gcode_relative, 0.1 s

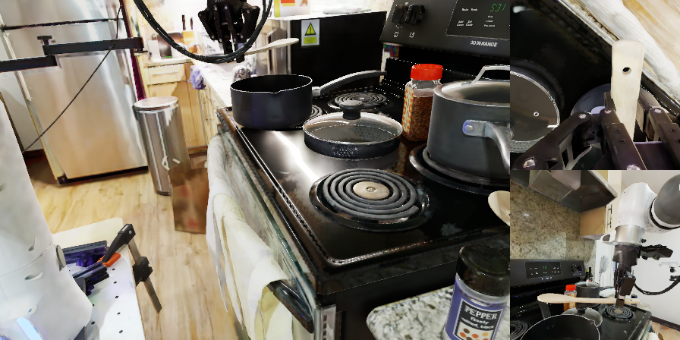R 426 176 247, 9 5 -99, -47 88 0, 24. Camera 161 -477 333, 36 82 -44, 90 -44 -7

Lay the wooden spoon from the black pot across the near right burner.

G91 G1 X-0.5 Y-1.7 Z-0.3 A0.0 B0.0 C-0.2 S0.0
